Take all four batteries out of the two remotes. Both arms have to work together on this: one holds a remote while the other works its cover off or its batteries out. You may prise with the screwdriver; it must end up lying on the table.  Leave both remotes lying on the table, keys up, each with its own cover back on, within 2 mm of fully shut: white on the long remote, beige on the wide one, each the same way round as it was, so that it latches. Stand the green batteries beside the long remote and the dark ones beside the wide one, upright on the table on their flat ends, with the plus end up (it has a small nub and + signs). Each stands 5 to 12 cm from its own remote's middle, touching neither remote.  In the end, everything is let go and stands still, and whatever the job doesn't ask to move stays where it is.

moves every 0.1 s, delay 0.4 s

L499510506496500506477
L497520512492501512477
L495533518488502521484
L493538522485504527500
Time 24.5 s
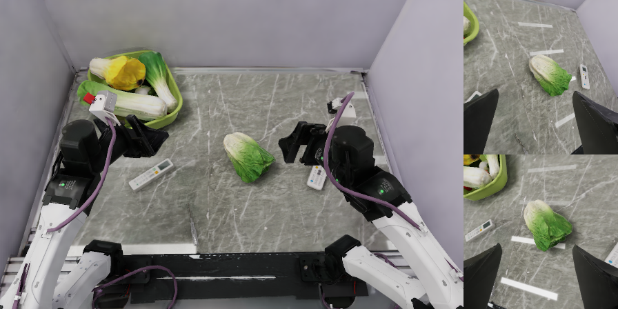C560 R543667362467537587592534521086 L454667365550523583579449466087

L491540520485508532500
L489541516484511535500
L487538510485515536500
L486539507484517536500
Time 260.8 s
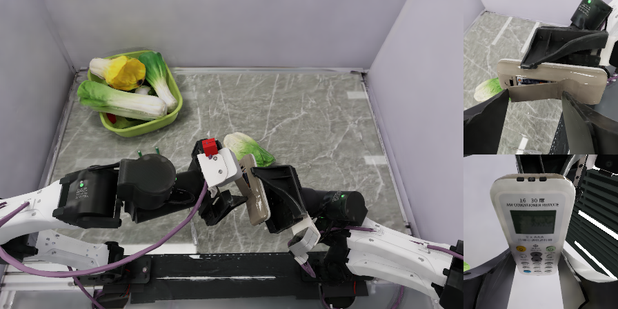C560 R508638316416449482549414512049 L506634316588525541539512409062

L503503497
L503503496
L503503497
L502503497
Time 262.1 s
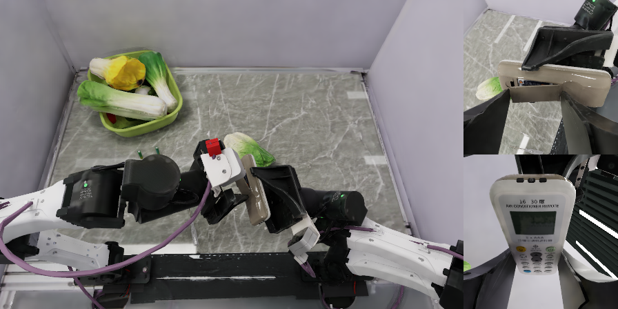C560 R508638317415450483549414513049 L506635317587526543541513410058

L503503494499504500495
L503503495499504500495
L503503496499504500505
L503503497499504500500
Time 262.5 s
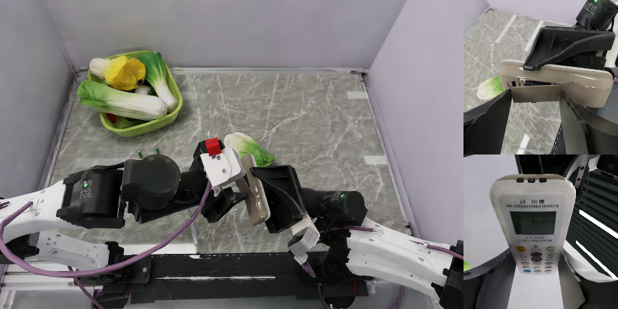C560 R508638317415450483549414513049 L506635317586526543542513410056

L503503498499504500500
L503503497499504500500
L503503497499504500500
L503503497499504500500
L503503497499504500500
L503503497499504500500
L503503497499504500500
L503503497499504500500
L503503497499504500500
L503503497499504500500
L503503497499504500500
L503503497499504500500
L503503497499504500500
L503503497499504500500
L501502497499504500500
L500502497499504500500
L499501497499504500500
L498500497499504500500
L496499497499504500500
L495499497499504500500
L494498497499504500500
L493497497499504500500
L491496497499504500500
L489494497499505500500
R501499498 L487493496499505499500
R502498498 L486491496499505499500
R502497498 L484489496499504499500
R503496495503498502490 L483490500
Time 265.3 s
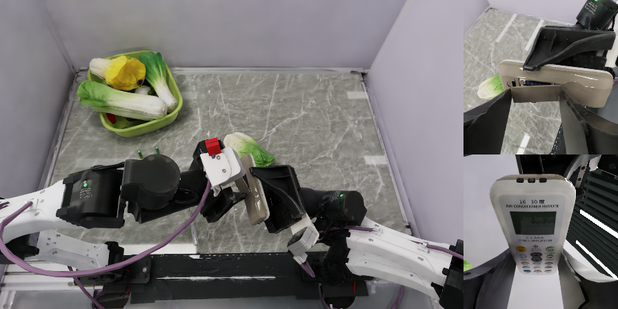C560 R508639317415450483548413513049 L506635317586526544542513410056

R504491483507494503490 L480489512503495500500
R505489479508492504490 L479488518504492499500
R506488479508492504490 L480487520505490499500
R506490481508493503490 L480487522505490499500
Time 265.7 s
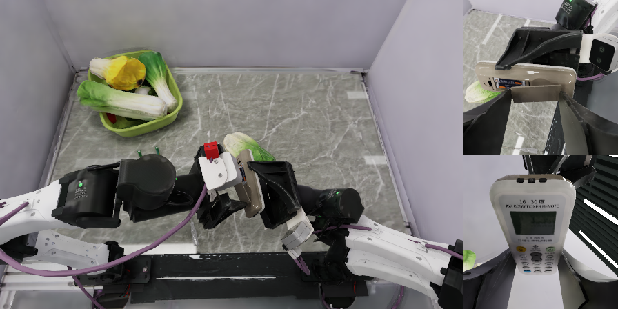C560 R507641322413452491546413515049 L506636312590528533532509406056

R504494485506494502490 L479486523506489499500
R501498490503496500490 L479486523506489498500
R499501495501497499490 L481487521506490498500
R497504499 L484490519505490499500
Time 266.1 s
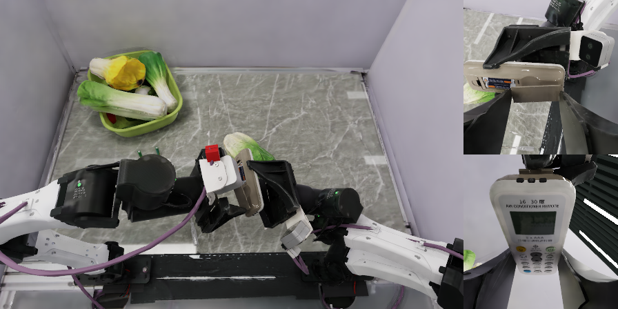C560 R507640321414451489548413513049 L506636310591529529528507404056

R497503500 L490494515505492500500
R498503502 L497500510503495501500
R498503502 L501505506502497502500
R498502502 L502506503
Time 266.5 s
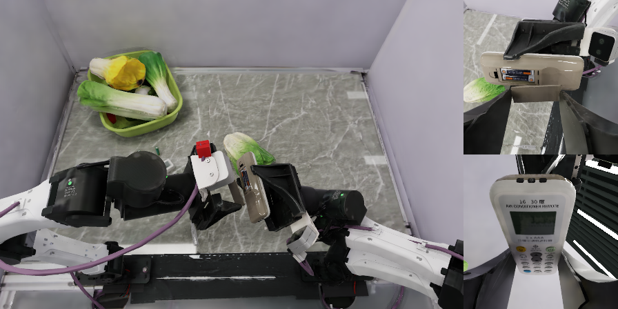C560 R508638318415450483549414511049 L503634312591527532531508405056

R498502502 L503506500
R498502502 L504506499
R499502502 L504506498
R499501502 L504505498
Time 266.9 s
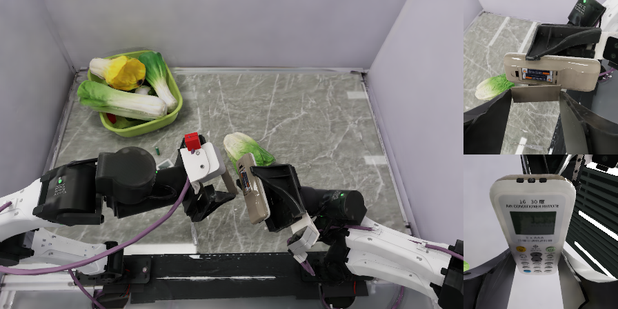C560 R508638317415450482549413511049 L501631315589525539537511408056

L503505498
L503503498
L502502498
L501500498
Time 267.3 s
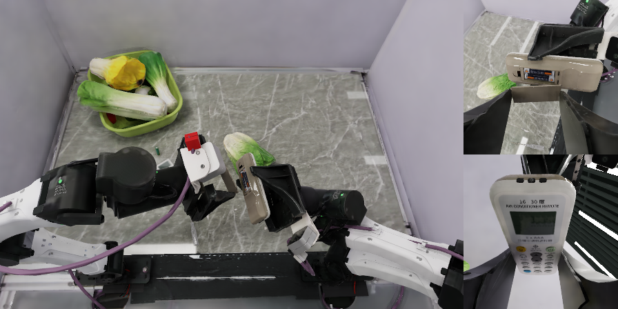C560 R508638317415450482548413512049 L501632316588525539538511408056

L501499498
L501499498
L500498498
L500498499
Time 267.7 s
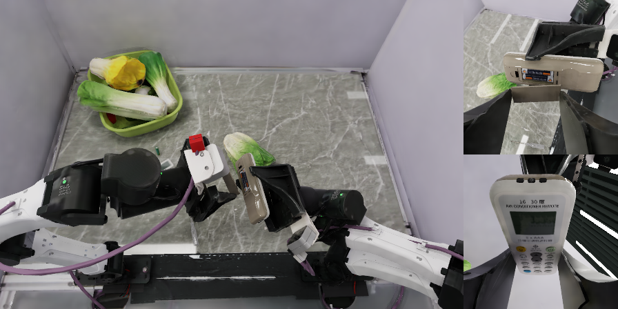C560 R508639317415451482548413512049 L501633316588526539537512408056

hold
L493495506
L486492512
L479496527499499502500
L473500539499498503500
L475520543496496508500
L481538540493496511500
L488559532490496516500
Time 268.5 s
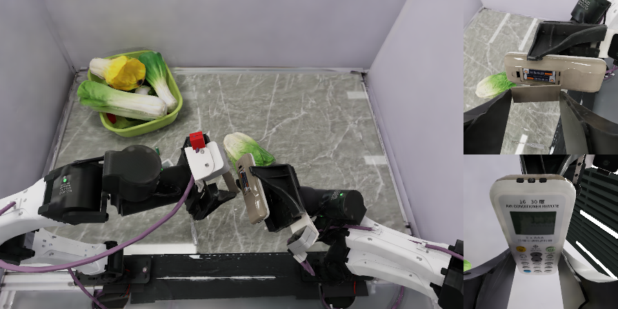C560 R508639317415451483548413512049 L501633318588527539538511408056

L490575530487494519500
L487579528486492520500
L482578528486490519500
L475575526485488518500
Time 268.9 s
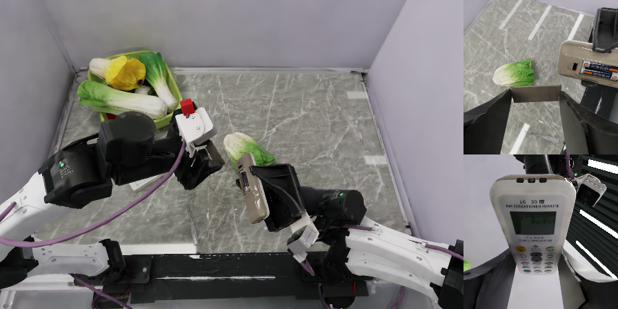C560 R508638318415450483548413512049 L493639334581534547547509412056

L470573524485487517500
L465573519484487517500
L461574515483486516500
L458572509482486516500
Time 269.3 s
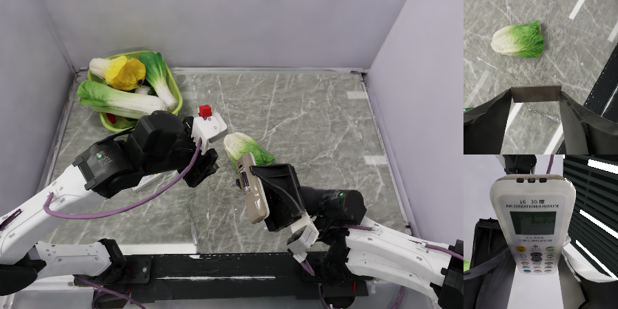C560 R508638318415450483548413512049 L489663344567556548555507416056

L455571505481486515500
L453568498480485514500
L450568492479484513500
L450564485478484512505
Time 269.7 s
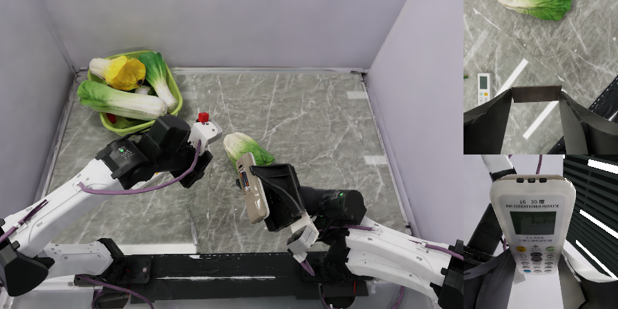C560 R508638318415450483548413512049 L478686351548574546566505425056

L451562480478484511500
L458556478481486509505
L500500500500500500505
L500500500500500500500
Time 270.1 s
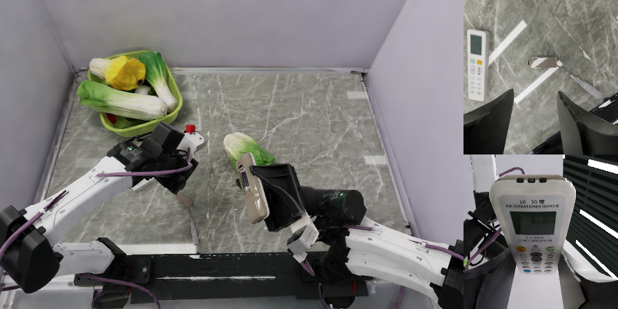C560 R508638318415450483548413512049 L464708351529588537576502435051

L506489507503501498505
L498496502501499499505
L496498499
L496498499500499500505
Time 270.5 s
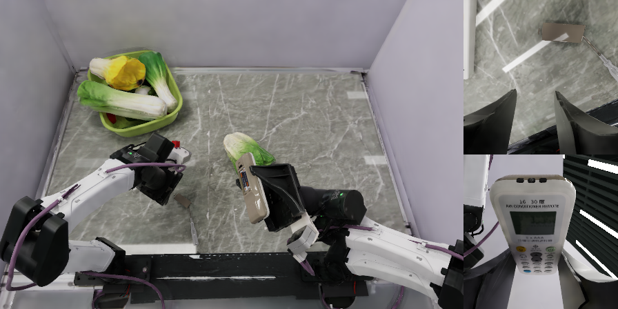C560 R508638318415450483548413512049 L453722346517595525582500443044

L497498499
L497498499499499500505
L497498498499499500505
L498498498
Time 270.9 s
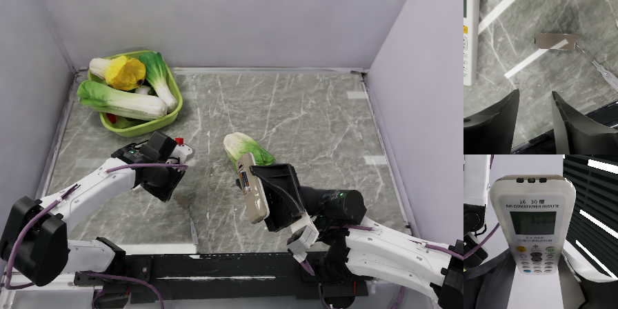C560 R508638318415450483548413512049 L455721347519595527582500442038

L499498498499500500505
L499498497
L499499497499500501505
L499499498499500501505
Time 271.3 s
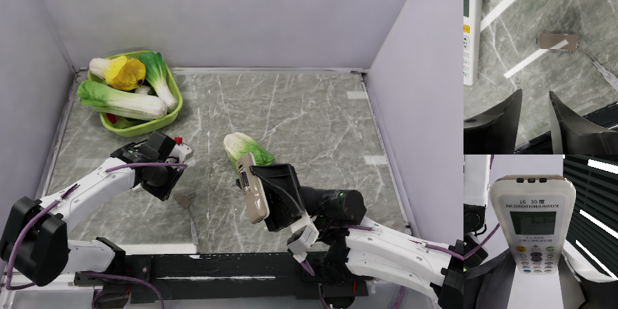C560 R508638318415450483548413512049 L454721348519594527582500443032

hold
L500499501500500500505
L501499501
L501498502501500500505
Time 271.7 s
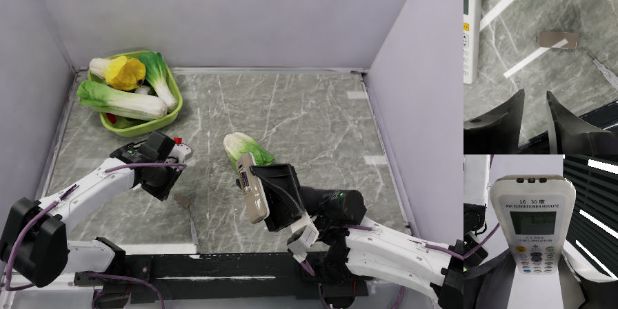C560 R508638318415450483548413512049 L454721347519595526582499443026

L501498502501500500505
L501498502
L501498502501500500505
L501498502
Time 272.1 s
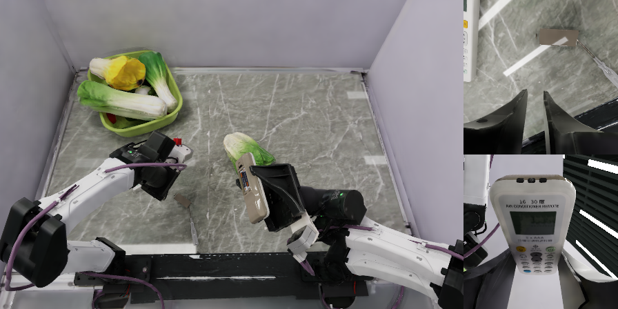C560 R508638318415450483548413512049 L454721347518595525582499443020

L501499502501500500505
L501499501501500500505
hold
L500500501500500500505
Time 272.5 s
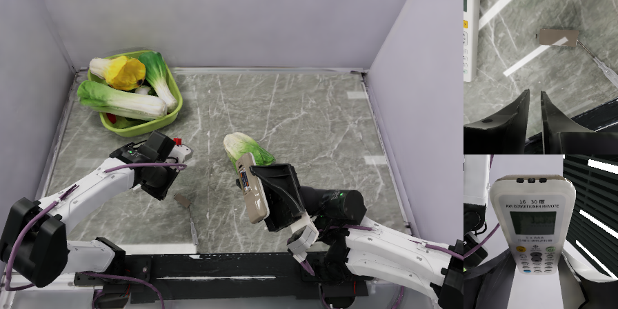C560 R508638318415450483548413512049 L454721347518595526582499443014

hold
L500500500500500500505
L501500500500500500505
hold
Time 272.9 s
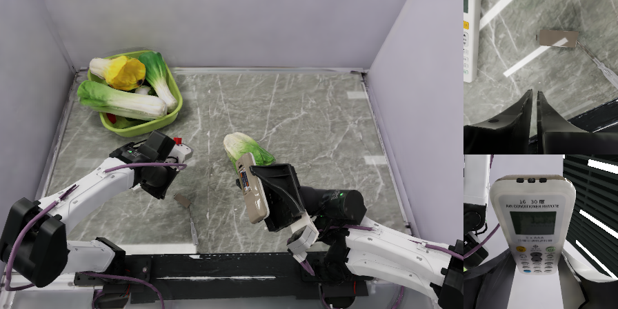C560 R508638318415450483548413512049 L454720347519595526582499443008

L500500500500500500505
hold
L500500500500500500505
hold
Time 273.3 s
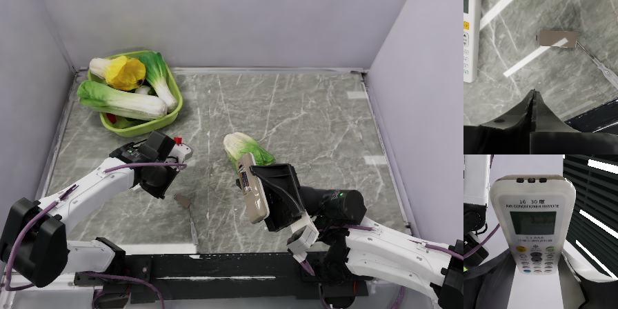C560 R508638318415450483548413512049 L454720347519595526582499443001

L504486501501501499540
L507472503501502498540
L520455506503506496539
L531447506504510494511
L540443499504514493506
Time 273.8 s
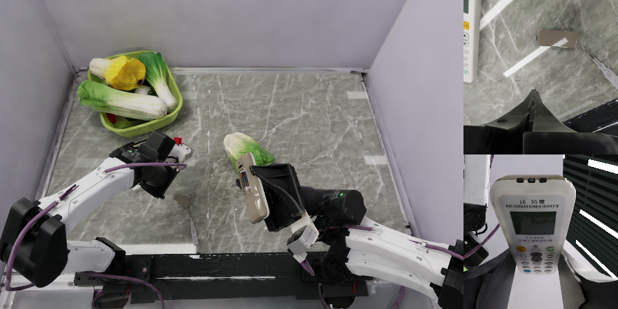C560 R508638318415450483548413512049 L454720347519595526582499443004

L543443494503515492500
L543444488501516492500
L542444485501517492500
L540444479501518492500
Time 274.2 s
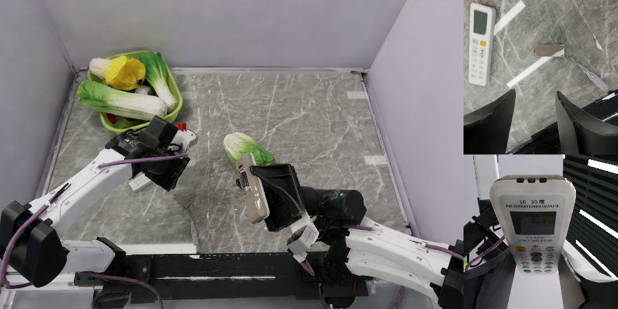C560 R508638318415450483548413512049 L461705352525591533579500439048

L538444475501518492500
L535444468501519492500
L532444465501520492500
L528445460501520491500
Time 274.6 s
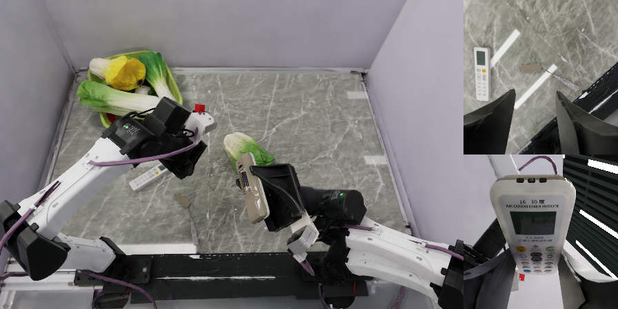C560 R508638318415450483548413512049 L477680351543583536567497426048

L524445457501521491500
L519447452501522491500
L515448449501522491500
L510454447501522492500
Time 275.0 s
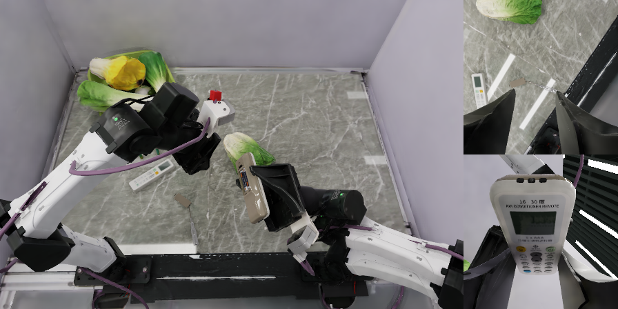C560 R508638318415450483548413512049 L489658342560574531551495414048

L506460447501522492500
L513479456500518495500
L522495464499514497500
L530512480498509501500
